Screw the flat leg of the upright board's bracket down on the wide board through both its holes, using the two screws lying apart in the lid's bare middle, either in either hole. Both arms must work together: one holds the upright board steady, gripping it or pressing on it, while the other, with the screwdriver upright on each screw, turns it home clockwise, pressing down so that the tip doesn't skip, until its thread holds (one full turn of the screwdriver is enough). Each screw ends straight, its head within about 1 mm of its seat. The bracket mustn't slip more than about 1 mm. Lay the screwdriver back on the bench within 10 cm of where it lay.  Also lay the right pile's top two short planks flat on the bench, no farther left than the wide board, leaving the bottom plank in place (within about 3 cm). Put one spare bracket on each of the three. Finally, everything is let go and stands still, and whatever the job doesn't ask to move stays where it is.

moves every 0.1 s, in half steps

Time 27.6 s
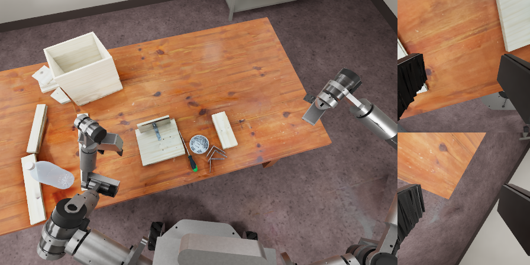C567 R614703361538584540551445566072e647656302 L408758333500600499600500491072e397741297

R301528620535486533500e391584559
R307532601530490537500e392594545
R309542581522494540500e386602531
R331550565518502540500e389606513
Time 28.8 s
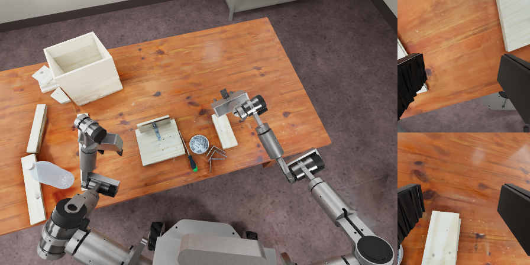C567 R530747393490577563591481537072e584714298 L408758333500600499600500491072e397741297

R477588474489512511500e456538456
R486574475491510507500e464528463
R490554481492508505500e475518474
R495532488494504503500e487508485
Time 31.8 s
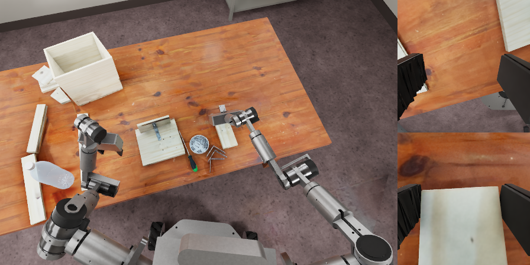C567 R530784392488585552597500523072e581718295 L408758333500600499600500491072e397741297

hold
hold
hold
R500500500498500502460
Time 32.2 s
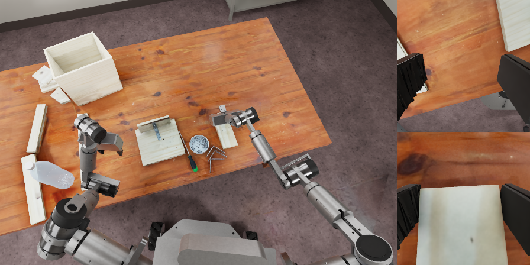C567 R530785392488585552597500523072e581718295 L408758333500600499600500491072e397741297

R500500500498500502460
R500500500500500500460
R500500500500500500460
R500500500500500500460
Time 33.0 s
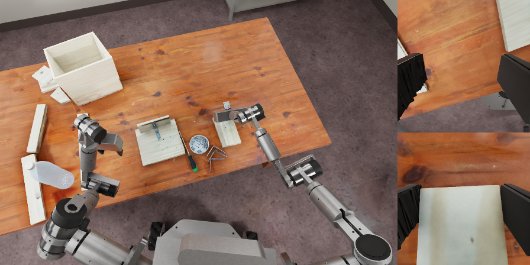C567 R537777392489585552598500520071e587720295 L408758333500600499600500491072e397741297

R606496498500514500490
R620506494498516500490
R620508494500514500490
R620508494500516498490
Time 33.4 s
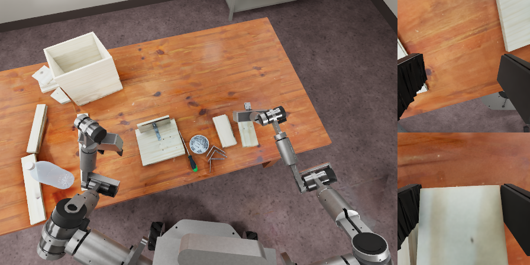C567 R562777391495585552600500509071e602729293 L408758333500600499600500491072e397741297

R618504495500516498490
R620506494500514500490
R616508495500514500490
R612510493500514500490
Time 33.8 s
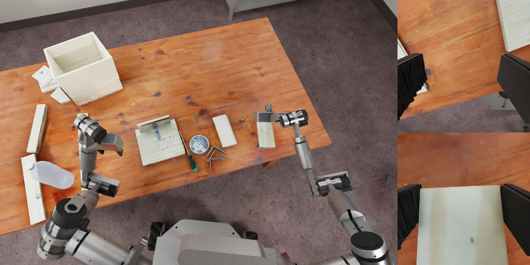C567 R587778390501585553600501498071e616734289 L408758333500600499600500491072e397741297

R582528494500510500490
R554544497500508498490
R524552496
R506556497
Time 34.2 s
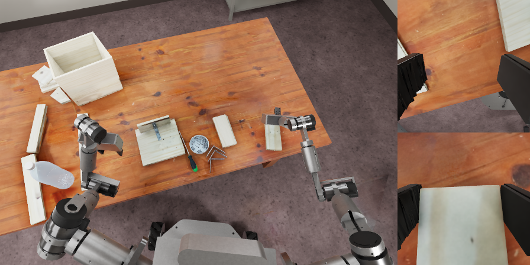C567 R597785390504585553600500493071e621736286 L408758333500600499600500491072e397741297

R500542498
R500528496
R500512498
hold
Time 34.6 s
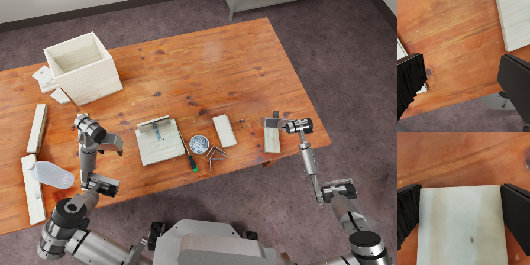C567 R598793389504585552600500492071e621738284 L408758333500600499600500491072e397741297

hold
hold
R500500500500500500514
hold
hold
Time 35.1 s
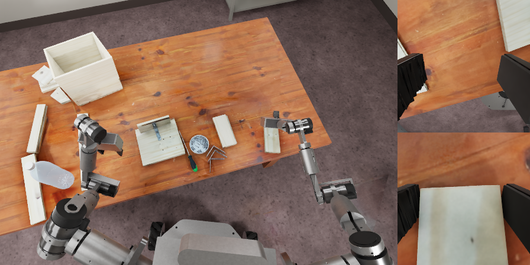C567 R598793389504585552600500492076e621738284 L408758333500600499600500491072e397741297

hold
hold
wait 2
R499488494
R499476488
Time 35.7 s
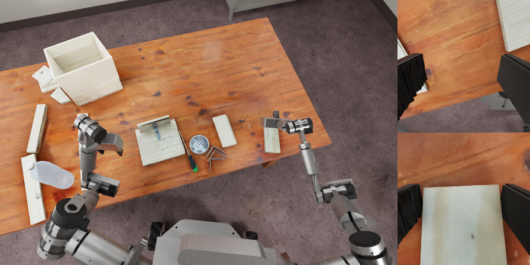C567 R597791388504585552600500493074e621737284 L408758333500600499600500491072e397741297

R500464496
R501452506
R478454504498496498500
R458462498496494496500
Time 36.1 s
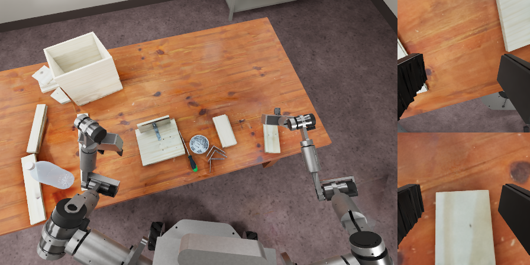C567 R596783388505586551600499493074e621736286 L408758333500600499600500491072e397741297

R425476489493488495500
R398486480489484493500
R387490477487482493500
R383490477487482493500
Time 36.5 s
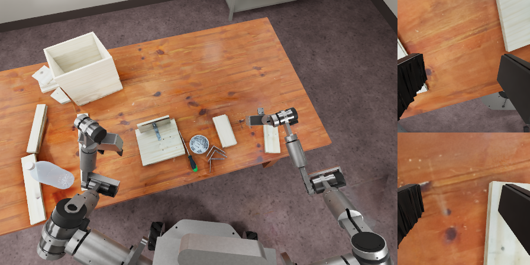C567 R573780383503590543600494506074e607730292 L408758333500600499600500491072e397741297

R383490475487482493500
R383490475487482493500
R383490475487482493500
R381490473487480495500
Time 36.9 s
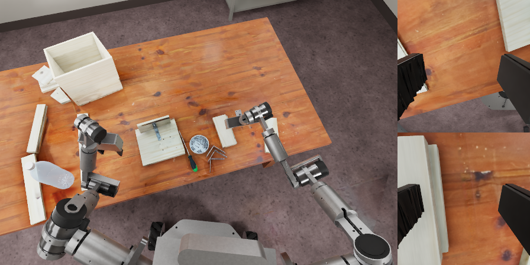C567 R548779377503594534597490521074e590720296 L408758333500600499600500491072e397741297

R395496476489482495500
R416500480489486495500
R448506487494492499500
R483516494
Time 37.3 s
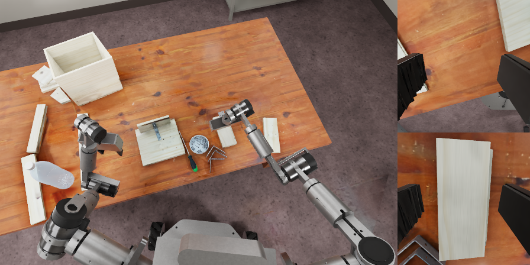C567 R533778374502595530595489530074e577710297 L408758333500600499600500491072e397741297

R496508502
hold
hold
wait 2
R500512502502502496500
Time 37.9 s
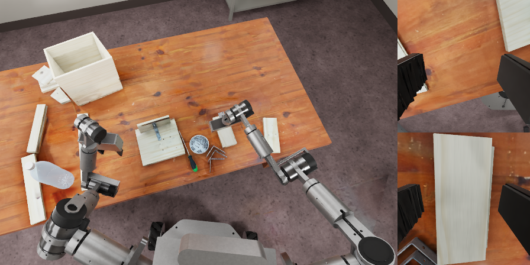C567 R533780374503596529595488529074e577710297 L408758333500600499600500491072e397741297

R500526504501504494500
R498524502
R502520498
R502514502
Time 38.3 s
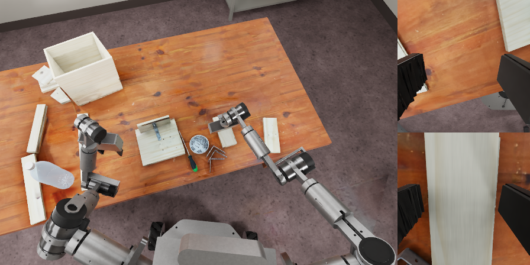C567 R533785374506595530595486528074e574708297 L408758333500600499600500491072e397741297

R506512501
R508508501
R508504501498500504500
R508504501497500510500e533520507
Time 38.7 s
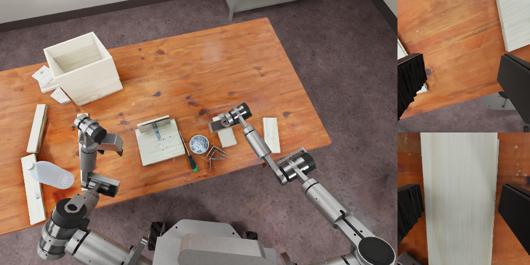C567 R534786375503595530595489528074e576710297 L408758333500600499600500491072e397741297

R508506503497500514500
R510506503495500515500
R508506501495500515500
R508510501497500508500
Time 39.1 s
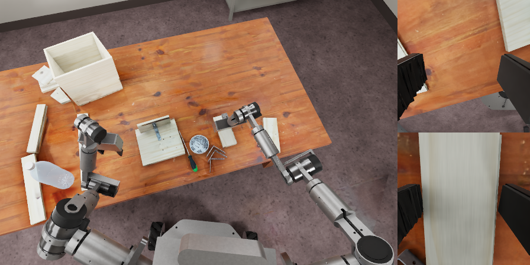C567 R535787376492596527596500529074e583714298 L408758333500600499600500491072e397741297

R506514501
R502506500
hold
hold
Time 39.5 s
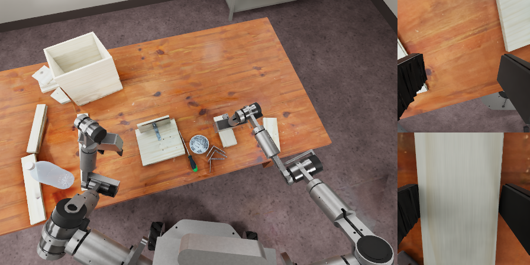C567 R536788376492596526596500529074e583714298 L408758333500600499600500491072e397741297

hold
R500500500500500502460
R500500500500500502460
R500502500500500500460
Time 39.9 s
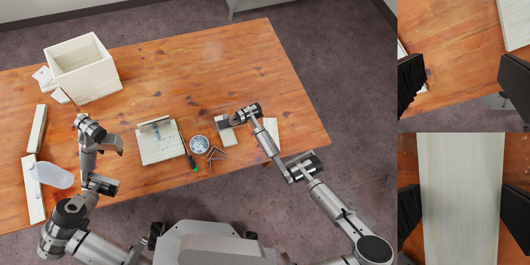C567 R536788376492596526596501529069e584715298 L408758333500600499600500491072e397741297

R500500500500500500460
R500498500500500500460
R504478500
R508458499500504500490
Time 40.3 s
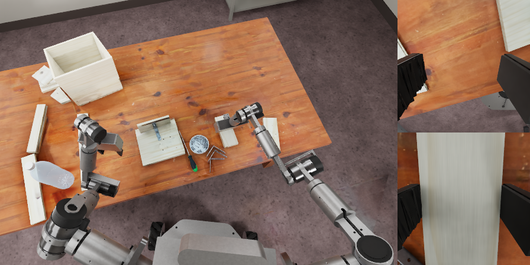C567 R537788375492596525596500529069e584715298 L408758333500600499600500491072e397741297

R545470488500514500490
R578488478500522500490
R598500476502528500490
R612510469500530500490
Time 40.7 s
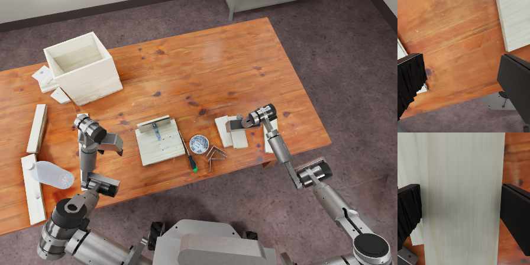C567 R551782372496596527599500514069e595724295 L408758333500600499600500491072e397741297

R599518468498526500490
R586524476500524498490
R549540485500514498490
R514550495
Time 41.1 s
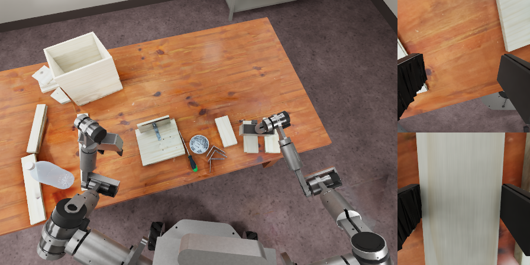C567 R568787367501596528600500497069e607732290 L408758333500600499600500491072e397741297

R506538497
R502524498
R500510498
hold
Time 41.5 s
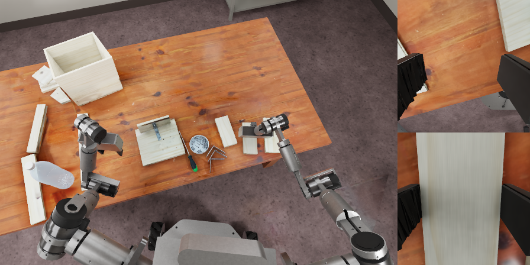C567 R568792367500596527600500497070e607734289 L408758333500600499600500491072e397741297

hold
hold
R500500500500500500514
hold
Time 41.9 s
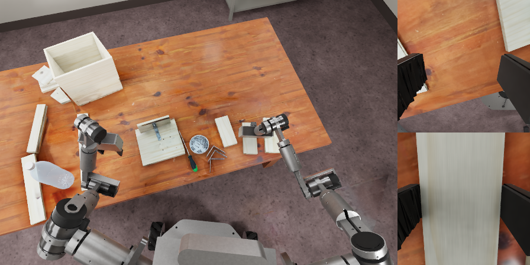C567 R568792367500596527600500497073e607734289 L408758333500600499600500491072e397741297

hold
hold
hold
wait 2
R500488498
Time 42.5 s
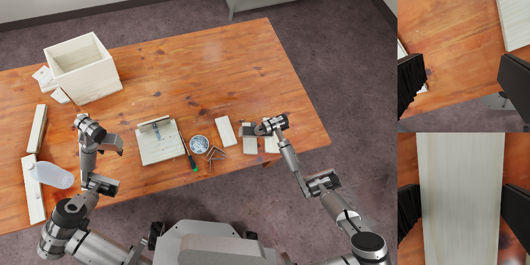C567 R568792367500596527600500497074e607734289 L408758333500600499600500491072e397741297

R499474494
R500470498
R500470502
R483474490498500500500
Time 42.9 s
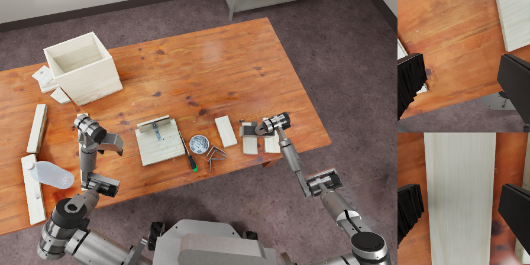C567 R568787365501597526600500497074e606733289 L408758333500600499600500491072e397741297

R464478477496500500500
R437484456490500501460
R416490438488500501460
R405492431488498501467
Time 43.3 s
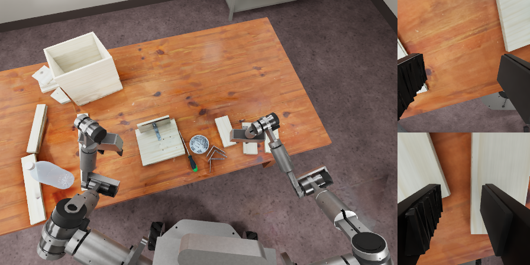C567 R556784356500598520600500497037e599732289 L408758333500600499600500491072e397741297

R404492427486498501477
R404492427486500501493
R405492429486498501500
R407496431486498501500
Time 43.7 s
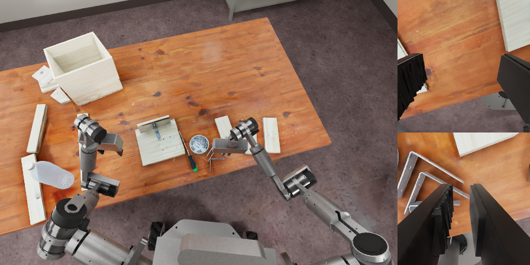C567 R533783338499600508600501497016e583729286 L408758333500600499600500491072e397741297

R409498430488500501500
R426514443490498501500
R444532457490498501500e476482500
R467524473494500501500e495484511
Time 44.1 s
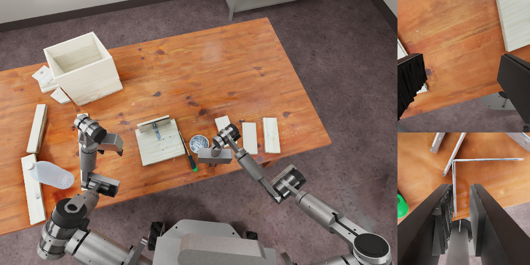C567 R519787326499600500600501498016e574725284 L408758333500600499600500491072e397741297

R489512487
R496504496
hold
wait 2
R496514498498500498500
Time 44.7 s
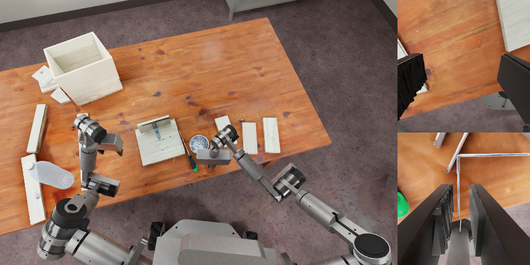C567 R518788326500600499600500498016e574725284 L408758333500600499600500491072e397741297

R493526495
R495526494
R500524498e511498509
R502516500e515496515
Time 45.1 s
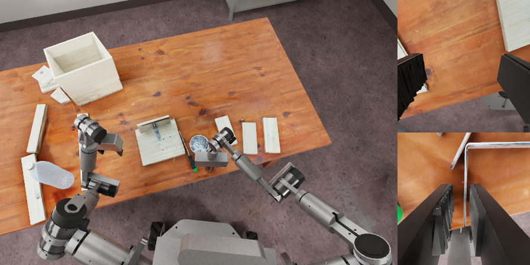C567 R517793325500600498600500498016e574724285 L408758333500600499600500491072e397741297

R502506502
R500502500500500500495
R500500500500500500495
R500500500500500500494
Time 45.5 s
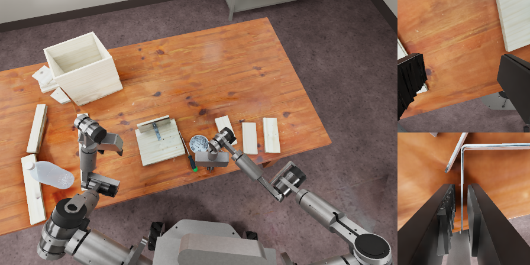C567 R517794325500600499600500498009e574724285 L408758333500600499600500491072e397741297

R500500500500500500495
R500500500500500500495
hold
hold
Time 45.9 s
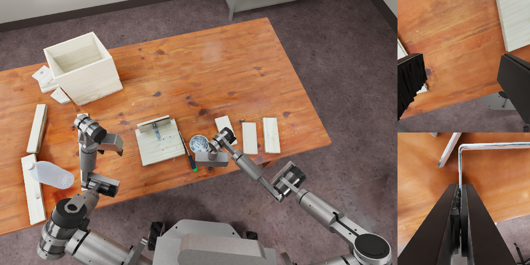C567 R517794325500600499600500498001e575724285 L408758333500600499600500491072e397741297

hold
hold
R500500500500500500505
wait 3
R506470503
R511438505500496500500
R544440522500484500500
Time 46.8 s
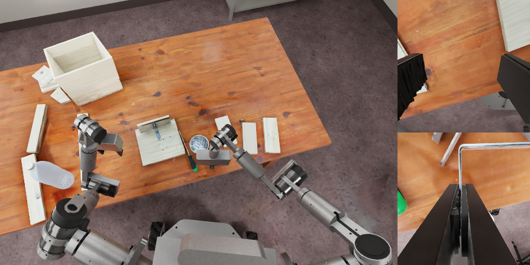C567 R519786326500600498600500502002e577723288 L408758333500600499600500491072e397741297

R578454539502476500500
R597478547502474502500
R603496548500474502500e591506531
R609502548500474500500e591500527
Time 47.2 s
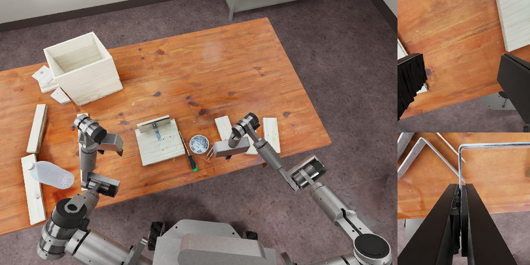C567 R537781335499600499598501519002e592724294 L408758333500600499600500491072e397741297

R613502549502474498500
R609502548500474498500
R611502549500474498500
R611502547500474500500
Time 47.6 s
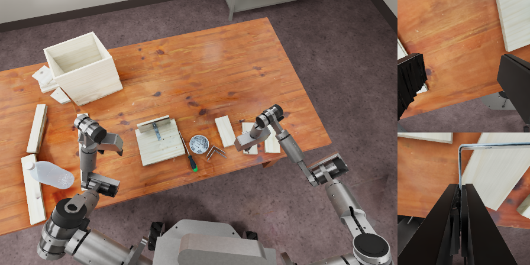C567 R563781346500600499590501543002e611722298 L408758333500600499600500491072e397741297

R609502546500474500500
R609502548502474500500
R609500546500474500500
R605504544500476498500
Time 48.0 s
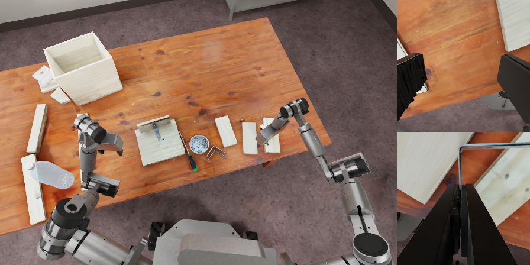C567 R586782356499600499579501561002e626718300 L408758333500600499600500491072e397741297

R599506543500476498500
R561524524500486498500
R523540508
R506536499
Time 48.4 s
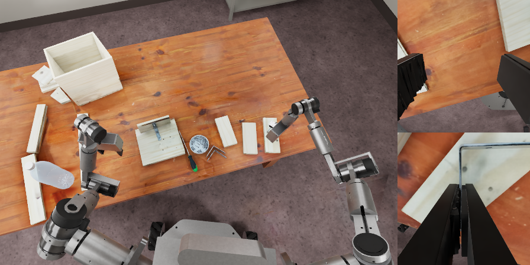C567 R596787361500600500574500568002e630717300 L408758333500600499600500491072e397741297

R502524498
R500510498
hold
hold
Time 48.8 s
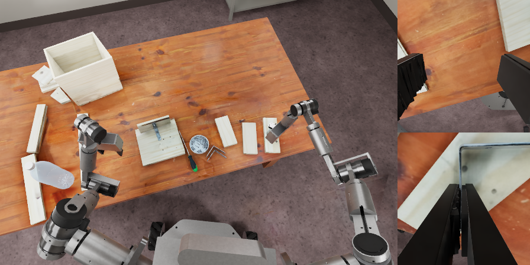C567 R596789361500600500574500568002e630718299 L408758333500600499600500491072e397741297

hold
R500500500500498500514
R500500500500498502513
hold
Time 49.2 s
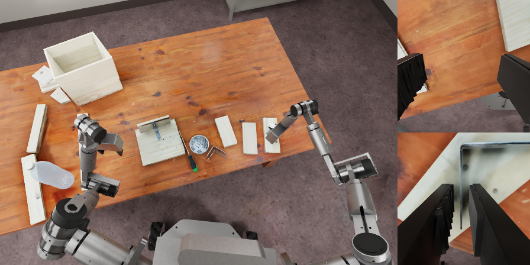C567 R597789361500600499573501568015e630718299 L408758333500600499600500491072e397741297

hold
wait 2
R500488500
R500474500
R500470500
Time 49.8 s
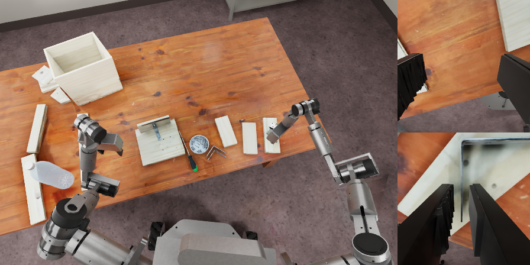C567 R597787360500600499573501569015e631717299 L408758333500600499600500491072e397741297

R498470502
R479474494
R460480484500496500500
R429490471500492500500
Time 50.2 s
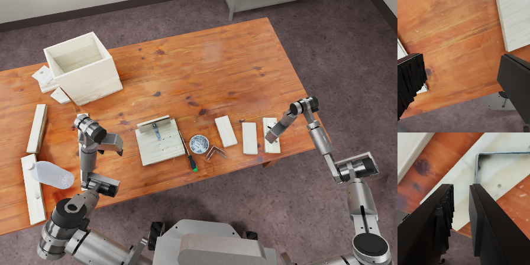C567 R591782358500600499572501570015e629717300 L408758333500600499600500491072e397741297

R404496459500490500500
R393500456500488500500
R391500456500490500500
R387500453500490502500
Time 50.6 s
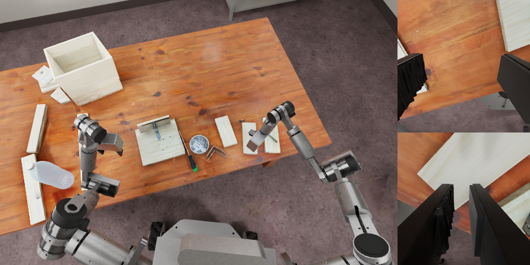C567 R571782349500600499567501574015e619719300 L408758333500600499600500491072e397741297

R389500453500488502500
R393502454500488500500
R395506456500490500500
R414520462500490502500
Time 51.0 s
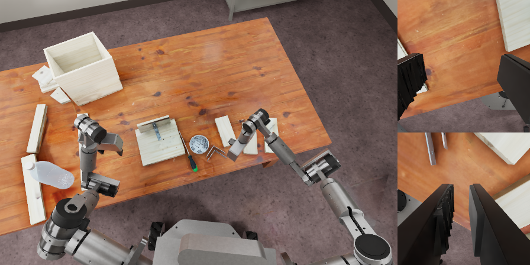C567 R546783339500600499560501580015e603721298 L408758333500600499600500491072e397741297

R435534470500492502500
R462526482
R481512490
R494504497
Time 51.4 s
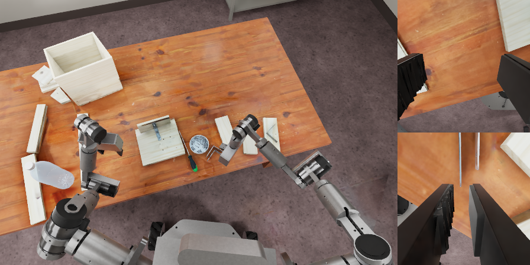C567 R539787336500600499558501582015e597722297 L408758333500600499600500491072e397741297

hold
hold
hold
R494514505
R491526509500504500500
